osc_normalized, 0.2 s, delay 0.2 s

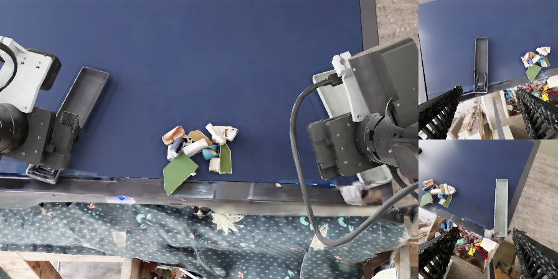R 398 -119 229, 53 19 -83, 33 -94 0, 88. L 413 273 234, 51 -19 -84, -33 -94 1, 94. Camera -15 21 940, 50 5 -87, 1 -100 -5

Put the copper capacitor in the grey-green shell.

[0.053, 0.167, -0.013, 0.014, -0.044, 0.032, -0.75, 0.000, 0.000, 0.000, 0.000, 0.000, 0.000, -1.00]
